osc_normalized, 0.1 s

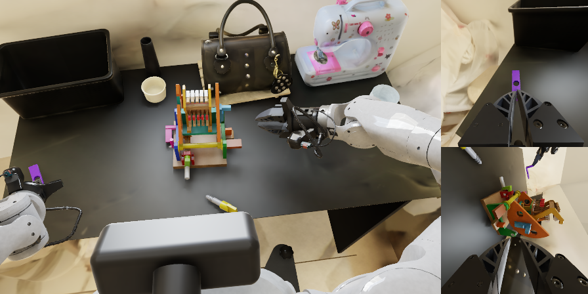R 498 -172 144, 37 82 -43, 23 37 90, 20. L 374 409 99, 65 35 -68, 42 -90 -6, 9. Camera 0 -27 856, 51 -4 -86, -7 -100 0

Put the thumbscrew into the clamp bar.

[0.000, 0.000, 0.000, 0.000, 0.000, 0.000, 0.56, -0.007, -0.149, 0.039, 0.094, -0.035, -0.253, 1.00]
